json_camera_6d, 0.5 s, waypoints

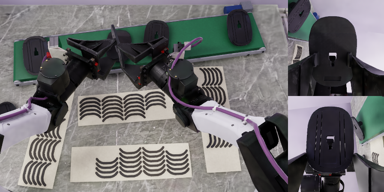R -51 -107 774, -64 -66 40, 1 51 86, 81. L -91 -125 785, 51 -73 46, 0 -53 -85, 64. Camera 863, 2 -39 -92
{"right": {"position": [-0.051, -0.107, 0.774], "rotation": [0.769, -0.552, 0.321, 0.010, 0.513, 0.858], "gripper": 0.081}, "left": {"position": [-0.091, -0.125, 0.785], "rotation": [-0.860, -0.432, 0.270, 0.000, -0.531, -0.848], "gripper": 0.064}}

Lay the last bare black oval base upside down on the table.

{"right": {"position": [-0.051, -0.107, 0.774], "rotation": [0.769, -0.552, 0.322, 0.010, 0.514, 0.858], "gripper": 0.066}, "left": {"position": [-0.091, -0.125, 0.785], "rotation": [-0.860, -0.432, 0.270, 0.000, -0.531, -0.847], "gripper": 0.086}}
